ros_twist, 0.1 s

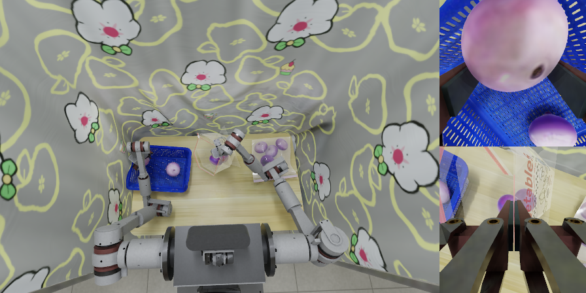R 436 -9 286, 32 10 -94, 34 -94 2, 1. L 449 411 92, 7 9 -99, 77 -64 -1, 67. Camera 63 -7 1347, 35 -1 -94, -3 -100 0

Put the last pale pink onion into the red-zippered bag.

right_twist: {linear: {x: 0.000, y: 0.000, z: 0.000}, angular: {x: 0.00, y: 0.00, z: 0.00}}
right_gripper: {position: 0.000}
left_twist: {linear: {x: 0.089, y: -0.183, z: 0.167}, angular: {x: -0.57, y: -0.02, z: 0.39}}
left_gripper: {position: 0.047}
